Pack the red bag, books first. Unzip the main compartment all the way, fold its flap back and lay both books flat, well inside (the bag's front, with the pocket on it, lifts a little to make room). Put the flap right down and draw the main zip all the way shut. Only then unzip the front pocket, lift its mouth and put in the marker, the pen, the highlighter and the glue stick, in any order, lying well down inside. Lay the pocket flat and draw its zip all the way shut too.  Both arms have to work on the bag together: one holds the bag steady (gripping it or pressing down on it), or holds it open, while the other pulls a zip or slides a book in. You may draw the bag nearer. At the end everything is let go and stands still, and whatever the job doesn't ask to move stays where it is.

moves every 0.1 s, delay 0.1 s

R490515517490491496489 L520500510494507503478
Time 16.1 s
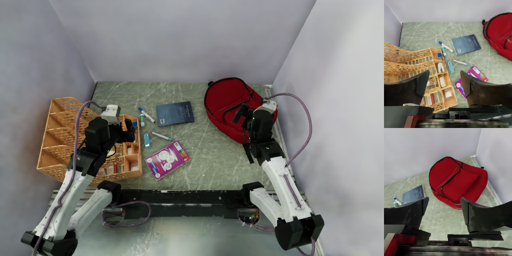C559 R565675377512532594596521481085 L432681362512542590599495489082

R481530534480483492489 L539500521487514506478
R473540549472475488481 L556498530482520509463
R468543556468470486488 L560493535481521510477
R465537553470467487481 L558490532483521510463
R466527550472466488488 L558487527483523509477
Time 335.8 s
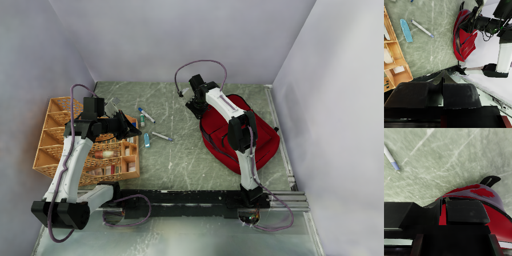C559 R513717403475594521559498581008 L450678354559566547569429514000

R512486508496519509493
R511485505496518508493
R511485506496518508493
R512485508496519508493
R512485509496519508493
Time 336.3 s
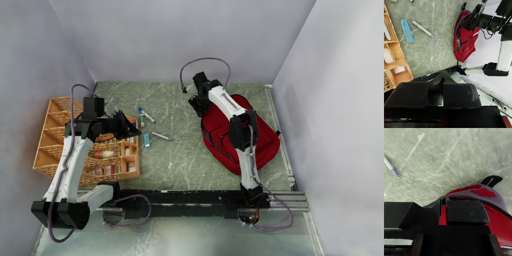C559 R516717406473594522566501575008 L450678354558566547569429514000

R512485507496518508493
R510486504496516507493
R508486501497514506493
R507485500497513506493
R506485500498512505493
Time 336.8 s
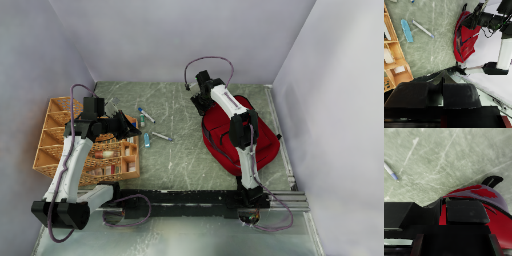C559 R517717408472593523570504571008 L450678354558566547569429514000

R506485500498512505493
R507485500498511505493
R506485500498511505493
R505486499498509504493
R502487497499506503493
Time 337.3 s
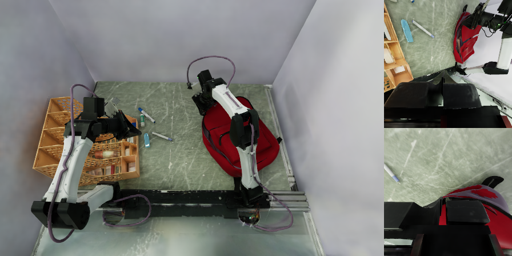C559 R519716409471593524575506566008 L450678354558566547569429514000

R499489495499503502493
R498491493
R499491494
R500491496
R501493498
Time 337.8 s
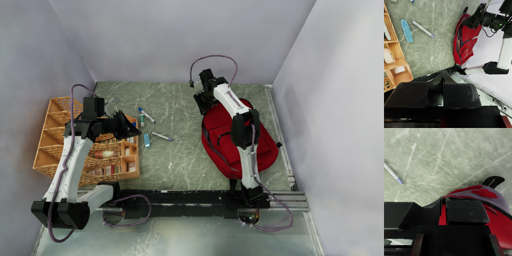C559 R519715408470593523577510563008 L450678354558566547569429514000

R501496500
hold
R501502502
R501503502
R506503507500504501493
R510503511499507502493
R512503513499509503493
R510503512499509503493
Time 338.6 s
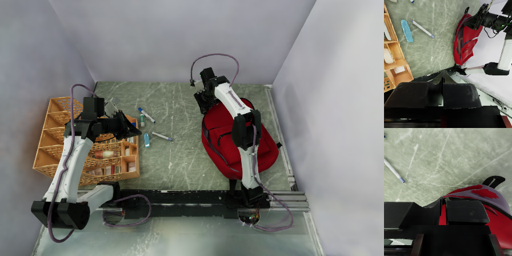C559 R521712409470592525579509560008 L450678354558566547569429514000

R509506510498509503493
R506509508497509503493
R505509508497509503493
R505509509497509504493
R506509510497510504493
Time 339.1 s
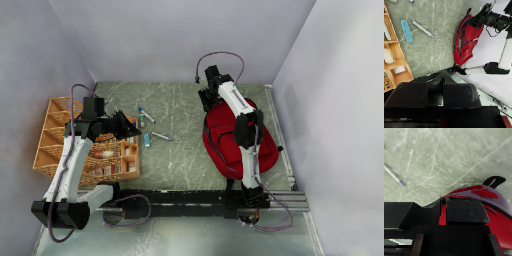C559 R524711411470591527583511555008 L450678354558566547569429514000

R505511510496509504493
R502511508497507503493
R499512506497505503493
R497515504496503502493
R496516503496503502493
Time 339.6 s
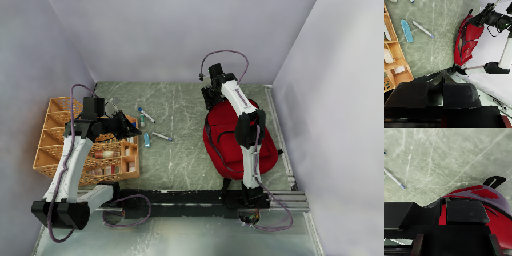C559 R526710413470591529586512550008 L450678354558566547569429514000

R496516503496503502493
R496517503496503502493
R496516503496502502493
R497515503497502501493
R498509503
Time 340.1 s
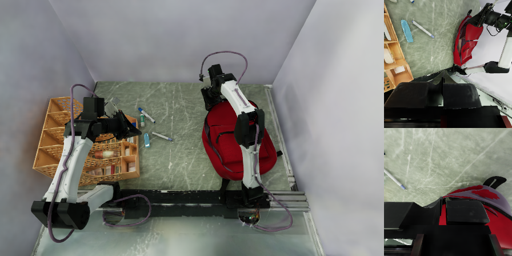C559 R525713413470592526587515548008 L450678354558566547569429514000

R499502502
R500497502
R500496502
R500497502
R500497502
R498499501503496497493 L514506499498499498500
R496502500503492494493 L528511497495498496500
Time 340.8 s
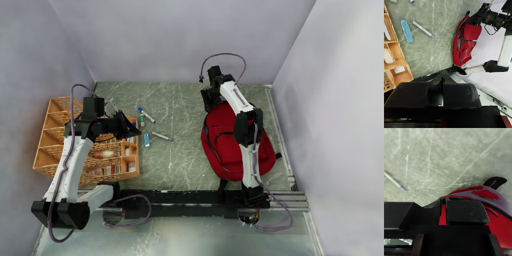C559 R525714413470592526587516546008 L450678354558566548569429514000

R495505500504489491493 L540516495492497494500
R497505501504489491493 L529515497492495495500
R495507500505487488493 L527513501492492494500
R494510500505484486493 L529512503492490494500
R494511500506482484493 L538517501491491493500
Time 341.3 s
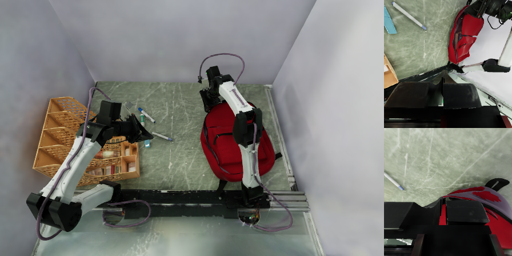C559 R524715412472593525586513549008 L464682352563566541565427519000

R497509502506483484493 L530515500492492495500
R500509504508482483494 L529515505491490495500
R503508505508482482494 L530515506491490494500
R505510506509481480494 L539518503490491493500
R506509507509483481494 L530517502492493495500
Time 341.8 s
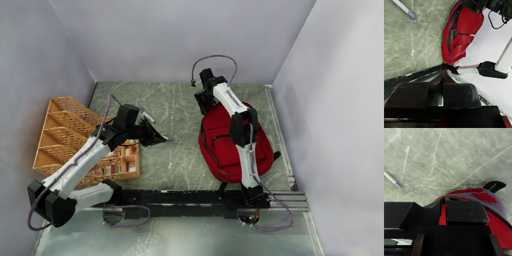C559 R519718410474594522580508559008 L479687349566567535560425529000

R507511507509482479494 L530515504492491495500
R509512508509482478493 L532514505492491494500
R510513508510481476493 L539517503491491493500
R511511509509483478493 L531517501492493495500
R512511509510483477493 L531515503492492494500
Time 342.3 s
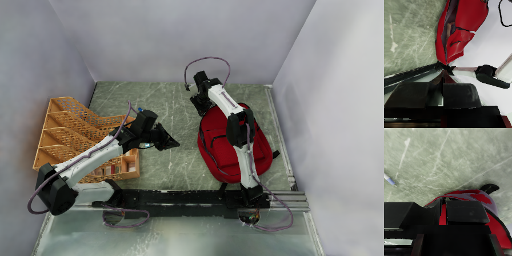C559 R516721409479595522572500569008 L494694346568567530554426540000

R513512509510482477493 L532513504492491493500
R513513509510481475493 L539516502491491493500
R513513508509483477493 L531516501492493495500
R514513509508485479493 L531515502493493495500
R515511509508488481493 L533512505493492494500
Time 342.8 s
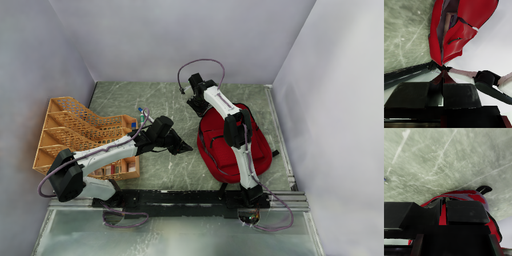C559 R515722408484596523566492575008 L506698345571566526549428549000

R516511510507489483493 L539513506493492493500
R516511510507490483493 L544513506495494495500
R516511510507490483493 L547506509498495495500
R516511509506491484493 L539496513501495495500
R516510509506493486493 L540494515503495495500
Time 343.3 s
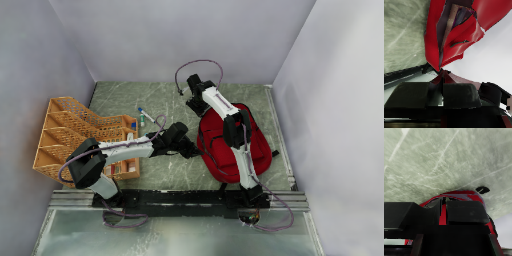C559 R515722408487596525561488578008 L521707345571567523546431556000

R517509510505495488493 L539497514502495496500
R517509510504497490493 L535500512502496497500
R517508510503497491493 L537503513502496498500
R517508510503497491493 L538504511501496498500
R517508510503497491493 L535501511502496498500
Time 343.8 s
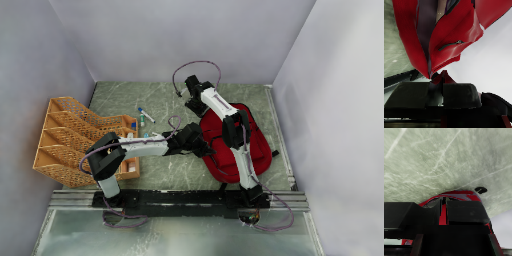C559 R515722408489596526559486579008 L535709347572565525544430556000

R517508510503497491493 L534506510501496498500
R515508509503498491493 L530511509501496499500
R513508507503499492493 L522508509501496499500
R512507505502499493493 L514511508501497499500
R511507504501500494493 L507511506501497499500
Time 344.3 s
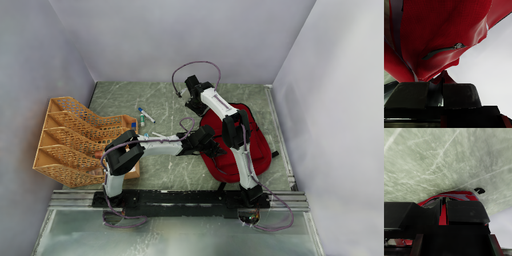C559 R516723409491596527557482580009 L546714348571566525545430556000

R511507504501500494493 L505513506502497498500
R511507504501500494493 L502517505502497498500
R511507504501500494493 L499518504501497499500
R511507504501500494493 L496515503501497500500
R511507504501500494493 L496514502
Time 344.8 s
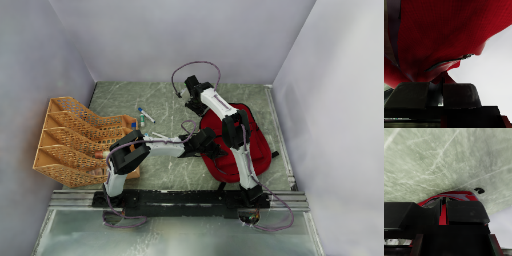C559 R516723409491596528557482580009 L548717349574563526542428555000

R511507504501500494493 L495517501
R511507503500500494493 L494520501499497502500
R510506503501500495493 L493523501499497503500
R510506503501500495493 L492526500498497503500
R510506503500500495493 L491527499498498504500
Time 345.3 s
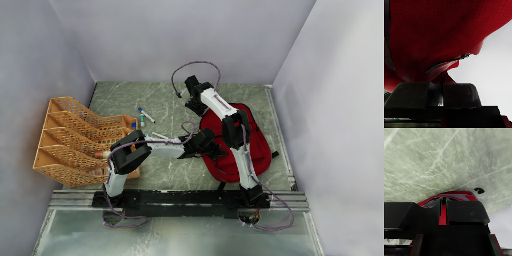C559 R516723410492596528556481580009 L548717349575560527539426554000

R509506502500500496493 L490527499498498505500
R508505501499501497493 L489527498497498506500
R507505501 L489528497497498507500
R506505500 L489528496496498507500
R506505500 L489528496496498507500
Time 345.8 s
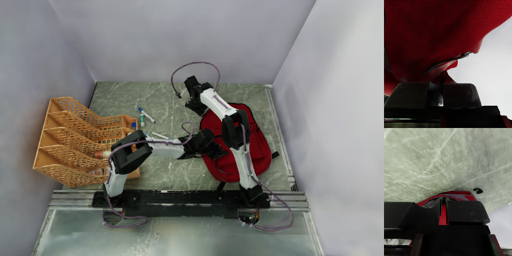C559 R517723410494595530555479581009 L549717350577558528537424553000

R506505500 L488528496496498507500
R506505500 L488527497496498508500
R506505500 L489527496496499508500
R506505500 L489527496496499509500
R506505500 L489527496496499509500
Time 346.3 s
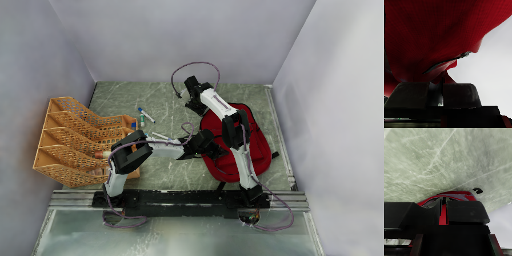C559 R517723410494595530555478581009 L549717350577556529536423553000

R506505500 L487531495496499509500
R506505499 L486535495496499509500
R505505499 L486537494496499509500
R505505499 L485541494496499509500
R505505499 L484545493495499510500
R505505499 L483548493495499511500
R505505499 L482551492494499513500
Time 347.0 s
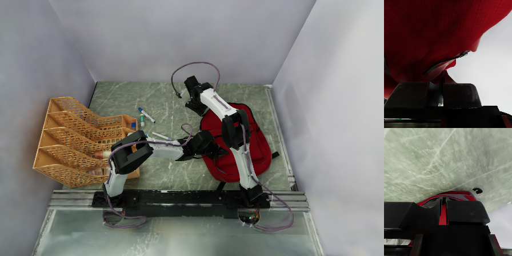C559 R517723411495595530555478580009 L549717350580552531532420551000

R505505499 L481554492493499514500
R504505499 L481555492493499515500
R504505498 L481556491492499515500
R503505498 L480557491492499516500
R503505498 L480557491492499516500
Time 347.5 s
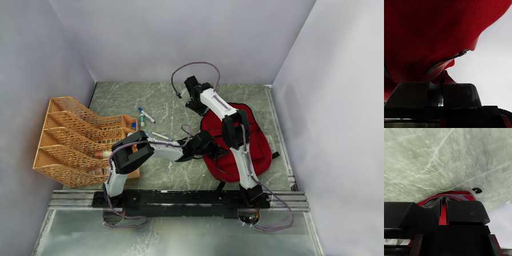C559 R518723411496595531555477580009 L549716350581549532530419550000

R502505498 L480557490491499517500
R502505497 L480558490491500517500
R502505497 L480558490491500518500
R502505497 L480558490491499517500
R502505497497501501493 L480559490491500517500
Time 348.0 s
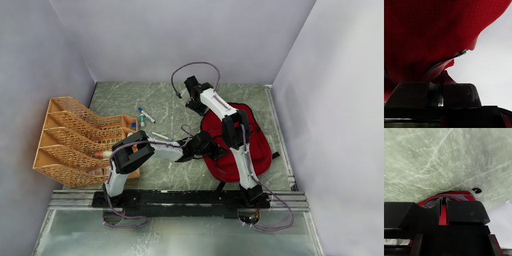C559 R518723411496595531555476580009 L549716350582548532529418550000

R501505497497501501493 L480559490491500518500
R501505497497501501493 L479559490491500518500
R501505497497500501493 L479560490491500518500
R501504497497500501493 L479560490491500518500
R501504497497501501493 L479561489491500518500
R501504496497501501493 L479561489490500518500
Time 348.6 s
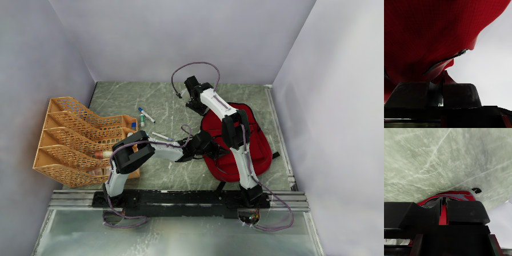C559 R518723411497595531555476580009 L550716351582548532528418549000

R500504496497501501493 L479561489490500518500
R502500503498504504493 L478562489490500518500
R504496509500508506493 L478562489490500518500
R507492514501512509493 L478563489490500519500
R508489519502515511493 L478563489490500519500
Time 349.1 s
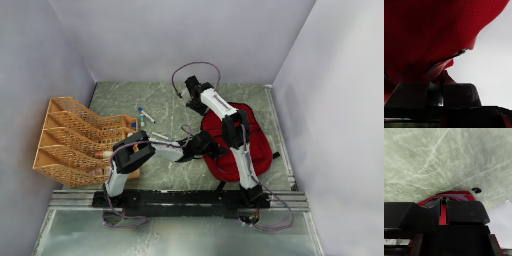C559 R519723412497595531558476578009 L550716351582547533528417549000

R510487521503517513493 L477564488490500519500
R511487522503518514493 L477564488490500520500
R511486522504518515493 L477565488489500520500
R511486522505518515493 L476565487489500520500
R512486521505518515493 L476566487489500520500
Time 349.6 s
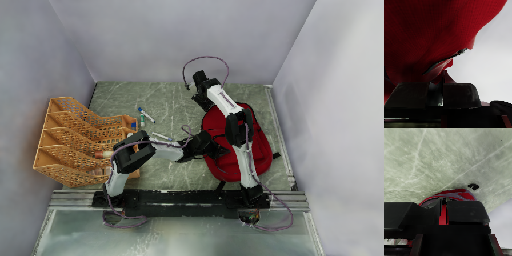C559 R526720419494593536575481563009 L550716351582546533527417548000

R513486522505517514493 L476566487489500520500
R515485522506517514493 L476566487489500520500
R516485522506517514493 L476566487489500520500
R518484522506517513493 L476567486489500520500
R520482523506517512493 L475568486489501521500
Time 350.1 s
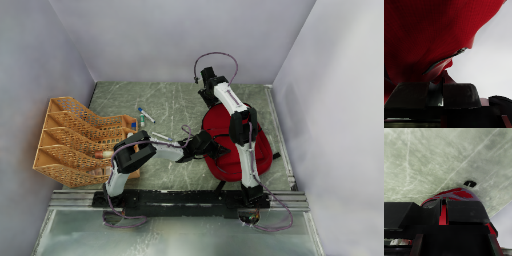C559 R531719423492592539586487549009 L551716352582545535526416548000

R521481522506517512493 L475569484488501521500
R519480522507516511493 L475570483487502522500
R514479521507514510493 L474571481487502522500
R508479519507511509493 L474572481487502522500
R506479518508510509493 L474573480486502523500
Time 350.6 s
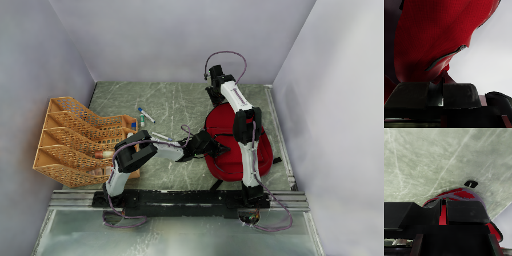C559 R538719425493592539593491537009 L551716354582543537523415547000

R505478518508510509493 L474574479486503523500
R506477519509511510493 L474574478486503523500
R508477519509511510493 L474574478486503523500
R509476520509512510493 L474574477486503523500
R505476519509511510493 L474575476486503523500
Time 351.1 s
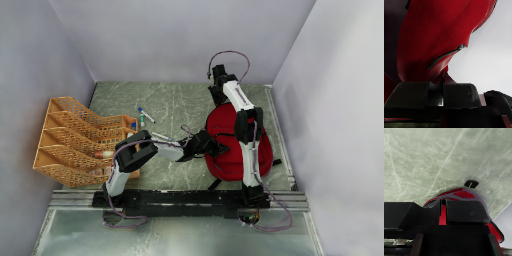C559 R541719426494592540595493531009 L551716355582542538522414547000

R502476518509509509493 L474575475485504524500
R500476517509508509493 L474575474485504524500
R499476517509507509493 L474575474485504524500
R499476517509507509493 L474574474485504524500
R498476517509507509493 L474574474485504524500
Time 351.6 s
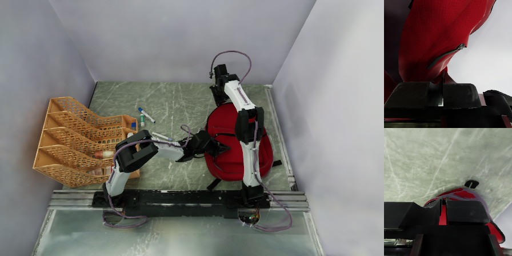C559 R542719426494592540595493529009 L551716356582542539522414547000

R498477516509506508493 L474574474485504524500
R498477516509506508493 L474574474485504524500
R497477516509505508493 L474574474485504524500
R497477516509505508493 L474574474485504524500
R496482514507500504493 L474574474485504524500
R494489511505495501493 L474574474485504524500
R492495508503489498493 L474574474485504524500
R491501505501485495493 L474574473485504524500
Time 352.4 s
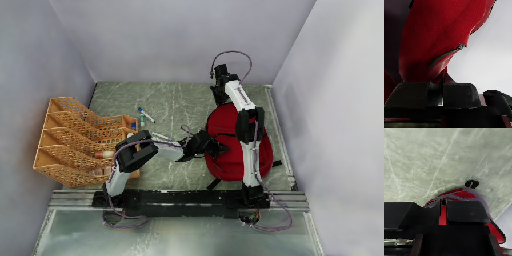C559 R542719426494592539595493531009 L551716356582542539522414547000

R490508502499481492493 L474574474485504524500
R488514499497478490493 L474574474485504524500
R495511502498486494493 L474574474485504524500
R504508506500495497493 L474574474485504524500
R511505509501503501493 L474574474485504524500
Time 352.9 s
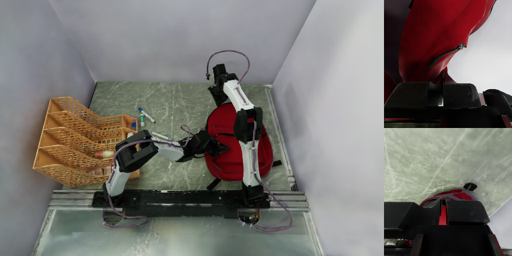C559 R542719426494593537590489542009 L551716356582542539522414547000

R516504512501508503493 L474574474485504524500
R522502514502512504493 L474574474485504524500
R526500515502514505493 L474574474485504524500
R527500514502515505493 L474574473485504524500
R532499515502516505493 L474574474485504524500
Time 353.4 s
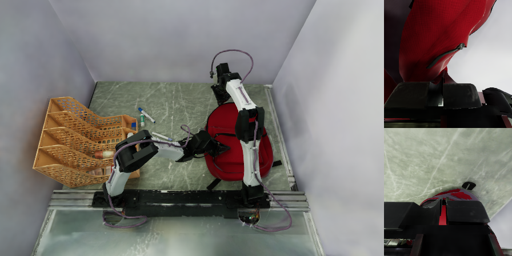C559 R546718428493592538594494532008 L551716356582542539521414546000

R536499515503518505493 L474574473485505524500
R537498515503519505493 L474575472485505524500
R528497514504515503493 L474575471484505524500
R524497513504513503493 L474575470484505524500
R519496513505512503493 L475575470484506524500
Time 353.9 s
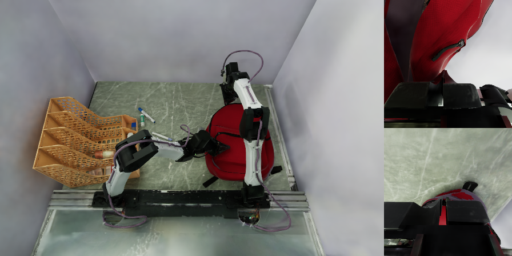C559 R555719429495592538598498518008 L550716357582541540521414547000

R519495513505512503493 L475575469484506524500
R519495513505512503493 L475575469485506524500
R520496512505512503493 L475575469485506524500
R519496512504512503493 L475575468485506524500
R519494512504512503493 L475575468485506524500
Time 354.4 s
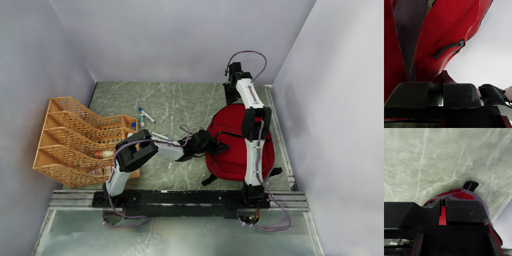C559 R558719429496592538599500512008 L550716357582541540520414547000

R520494512504513503493 L476575467485507524500
R520494512504514503493 L476575467485507524500
R517494512504512503493 L476575466486507525500
R514495512504510502493 L476575466486508525500
R511496512504509502493 L476575465486508525500
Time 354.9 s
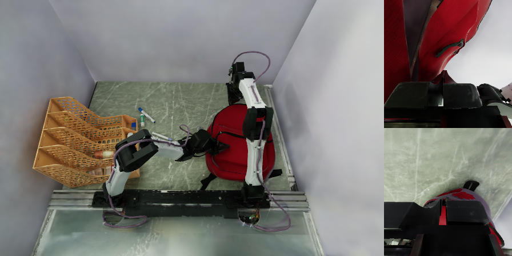C559 R561718429497593537600501506008 L550716358581541541519415549000

R510497512505508502493 L476575465486508525500
R500500500500500500493 L476575465486508525500
L476575465486508525500
L476575465486508525500
L476575465486508525500
L476575465486508525500
L476575465486508525500
L477575465487508525500
L476575465487508525500
L476575465487508525500
L476575465487508525500
L477575465487508525500
L477575465487508525500
L476575465487508525500
L476575465487508525500
L476575465486508525500
L476575465487508525500
L477575465487508525500
L477575465487508525500
L476575465487508525500
L476575465487508525500
L477575465487508525500
L477575465487508525500
L476575465487508525500
L476575465487508525500
L477575465487508525500
L500500500500500500500
hold
L499502499
L499504498
L499491498
L499477498
L495468499499500504500
L490459500499499506500
R492499500501495499493 L479455504501497511500
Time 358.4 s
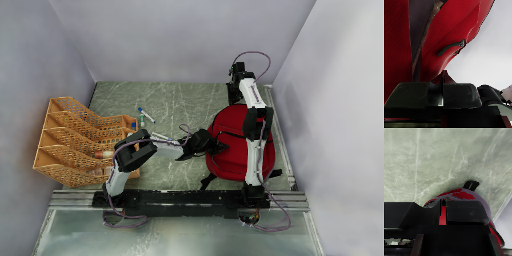C559 R561718429497593537600501506008 L548716357579548539524418552000

R483499499502490497493 L473450508503495514500
R475498498503486496493 L466451513504493517500
R467498497504482494493 L460458518505492520500
R464498496504480494493 L452471522504493516500
R458497496504479495493 L447481523504494512500
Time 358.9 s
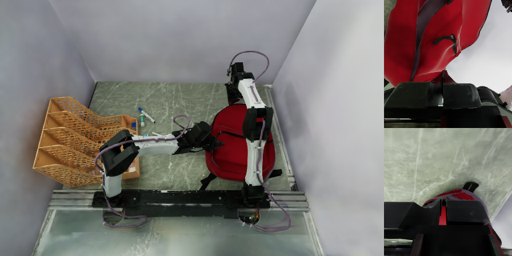C559 R557719428498592538598495517008 L537707359564564543539425554000

R462495497504482497493 L453485520504496507500
R464492498505482498493 L454488518504498503500
R464490499506482498493 L457488516504500500500
R465488500507483499493 L461487514504501498500
R462487500506484499493 L462483516505502496500
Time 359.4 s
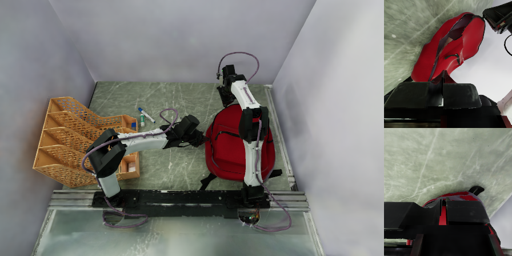C559 R551721426497593537594490532008 L519712366555570545543430557000

R460486499506485500493 L465479516506503494500
R461485500506486501493 L470477514506504493500
R458485496505485501493 L483474510506504493500
R456486492504485501493 L496472506507504493500
R454486488503484501493 L504471502507505493500
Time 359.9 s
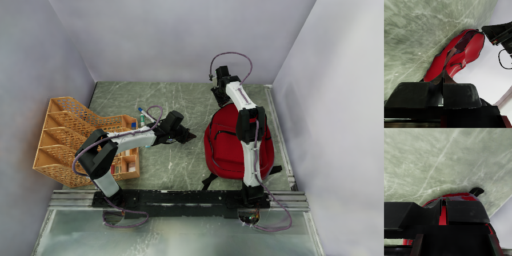C559 R545721427495591540590487541008 L509714370555571544543431558000

R451486485502484500493 L504472501507504494500
R449485483501483501493 L504473502506503494500
R449484481501483501493 L503473502506502494500
R451484479500483501493 L503475503506502494500
R454485477500483501493 L502482503504501496500
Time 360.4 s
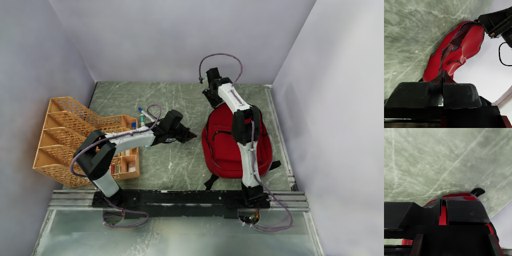C559 R532722424492591540583484554009 L510708370560566546541426553000

R458485476499484501493 L501493503
R462485476499485501493 L499501503
R464484476498487501493 L499503502
R469484478498489502493 L500503501
R471484478498490502493 L500502501
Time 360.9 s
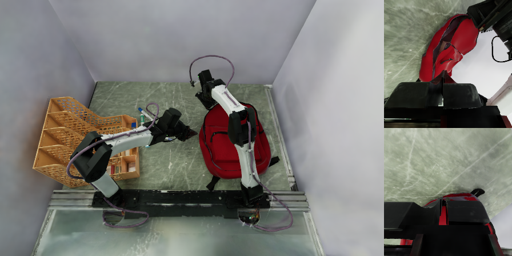C559 R525722422490592539577482561009 L510706370561564546540425552000

R473484478498490502493 L501503500
R474484478498490502493 L501503500
R473484477497490502493 L500502501
R472484476497490502493 L500502500
R472484476497490502493 L501502500
